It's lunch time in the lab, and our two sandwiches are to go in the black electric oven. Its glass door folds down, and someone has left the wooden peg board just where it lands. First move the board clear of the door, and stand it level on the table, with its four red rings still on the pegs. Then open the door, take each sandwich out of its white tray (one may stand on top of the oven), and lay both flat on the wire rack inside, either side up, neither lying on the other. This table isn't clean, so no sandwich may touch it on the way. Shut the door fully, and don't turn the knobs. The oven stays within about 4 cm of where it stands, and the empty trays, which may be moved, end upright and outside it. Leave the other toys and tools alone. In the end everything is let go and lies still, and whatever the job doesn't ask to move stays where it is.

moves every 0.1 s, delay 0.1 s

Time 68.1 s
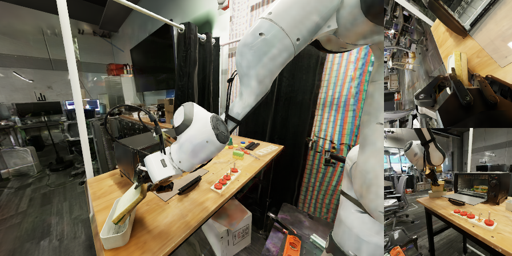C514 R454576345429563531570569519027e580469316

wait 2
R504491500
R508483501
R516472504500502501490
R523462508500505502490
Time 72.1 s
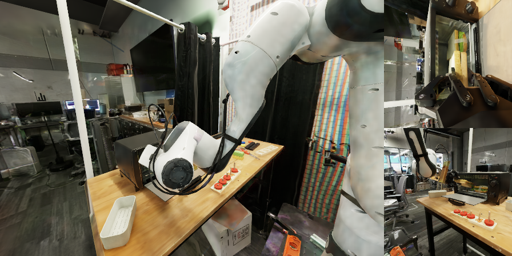C514 R460573391467533589525593475027e571473324

R479510514499497499490
R487506510499497498490
R493502506500497498490
R496500505501497498490
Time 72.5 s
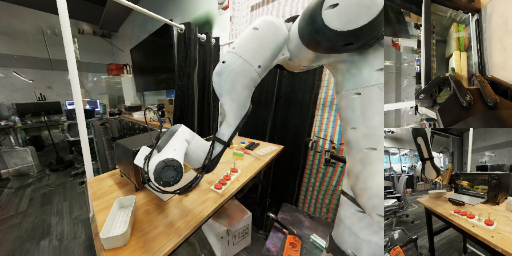C514 R455576393467534588524593473027e567476328

R497499505501496497514
R498499504501496497514
R498500504500497498514
R499501503499498499507
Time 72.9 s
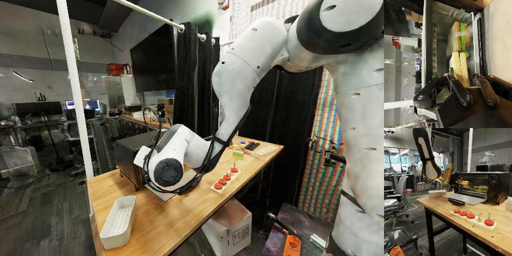C514 R455575394466534588526593475041e567476329

R498508502498500498500
R498514502498501496500
R496523502497502495500
R495530503495504493500
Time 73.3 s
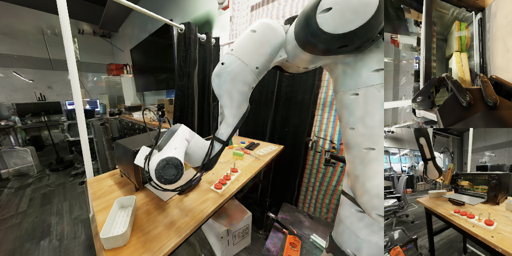C514 R454578395466536587530592474040e565477331

R495531504495505493511
R496530504495506494511
R497521502497505496516
R499513501498505497507
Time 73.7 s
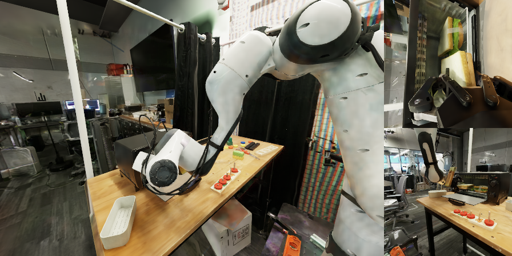C514 R453586396469541586534589470052e562480334

R501506499499504498507
R502502498500504499500
R503500498500504499500
R504500498500504499500
